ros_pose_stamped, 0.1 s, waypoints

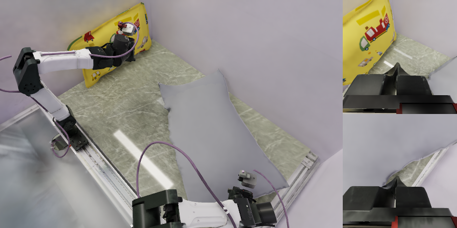R 272 -428 89, 51 27 -81, 50 -86 3, 0. L 425 326 249, 79 52 -33, 54 -84 -1, 0. Camera -17 -402 951, 39 41 -83, 72 -69 0
right_pose: {position: {x: 0.2721, y: -0.4280, z: 0.0889}, orientation: {x: -0.918, y: -0.252, z: -0.299, w: 0.067}}
right_gripper: {position: 0.0000}
left_pose: {position: {x: 0.4246, y: 0.3258, z: 0.2486}, orientation: {x: -0.782, y: -0.227, z: -0.555, w: 0.168}}
left_gripper: {position: 0.0000}

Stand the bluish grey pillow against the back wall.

right_pose: {position: {x: 0.3160, y: -0.3943, z: 0.0829}, orientation: {x: -0.922, y: -0.235, z: -0.299, w: 0.080}}
left_pose: {position: {x: 0.4083, y: 0.2681, z: 0.2180}, orientation: {x: -0.830, y: -0.169, z: -0.515, w: 0.133}}
